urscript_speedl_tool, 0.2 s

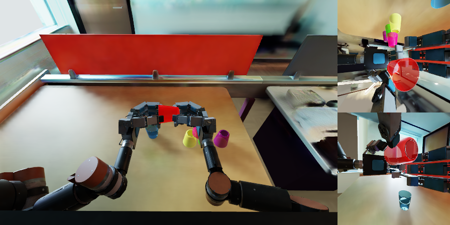R 24 433 415, -100 1 5, -4 -55 -83, 39, tips -99 -61 139, -111 -129 142, -71 -123 130, -44 -138 125. L -32 432 408, 100 2 5, -6 51 86, 48, tips -101 56 141, -113 138 143, -77 139 137, -38 132 120. Base. Head 0 45. Camera 721, 0 71 71, 100 0 0

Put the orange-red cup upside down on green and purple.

speedl(in_tool([0.000, 0.000, 0.000, 0.01, 0.02, -0.01]), a=5) # right
rq_move(187) # right
set_thumb([0.003, 0.005, 0.003]) # right
set_index([0.000, 0.000, 0.000]) # right
set_middle([-0.007, -0.011, 0.006]) # right
set_ring([-0.006, -0.011, 0.007]) # right
speedl(in_tool([-0.003, -0.014, 0.007, 0.02, -0.04, 0.00]), a=5) # left
rq_move(109) # left
set_thumb([-0.008, -0.020, 0.009]) # left
set_index([-0.036, 0.056, 0.006]) # left
set_middle([-0.069, 0.118, 0.026]) # left
set_ring([-0.111, 0.209, 0.096]) # left
set_base([0.000, 0.000, 0.00])
set_head([0.00, 0.00])
